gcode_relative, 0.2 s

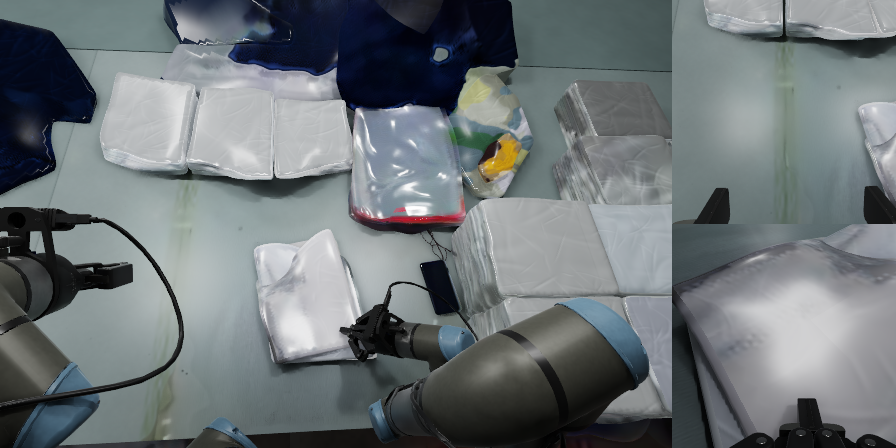R 357 -118 42, 29 65 -70, 91 -41 0, 0. L 379 313 435, 48 0 -88, 0 -100 1, 87. Camera 142 7 1051, 45 -10 -89, -5 -99 9

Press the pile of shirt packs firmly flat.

G4 P0
